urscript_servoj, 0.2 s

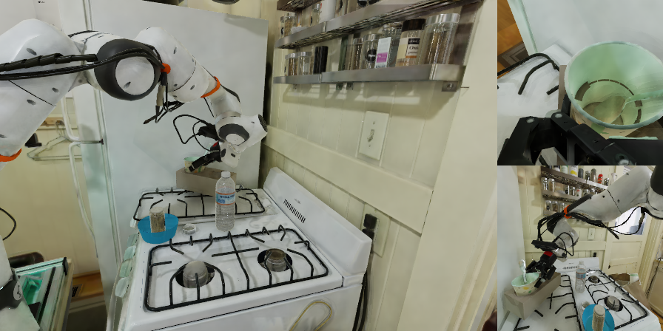R joints 8 40 17 -86 42 103 58, 529 416 163, -50 64 -58, 80 60 -2, 80. Camera 254 -528 482, 46 84 -30, 88 -46 5
servoj([0.1383, 0.7060, 0.3053, -1.5000, 0.7287, 1.8050, 1.0102])
rq_move(20)

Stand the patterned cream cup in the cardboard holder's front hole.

servoj([0.1443, 0.7178, 0.3069, -1.4927, 0.7209, 1.8163, 0.9885])
